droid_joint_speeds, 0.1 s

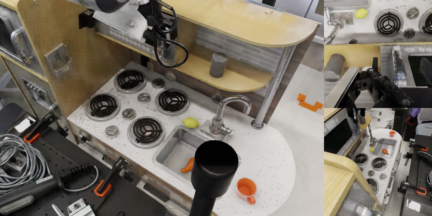R joints -26 14 23 -126 -12 157 5, 631 -33 356, 31 0 -95, 0 100 0, 67. Camera 153 -405 812, 51 38 -77, 60 -80 0

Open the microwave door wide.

[0.04, 0.07, -0.03, 0.09, -0.07, 0.01, 0.06, 0.23]
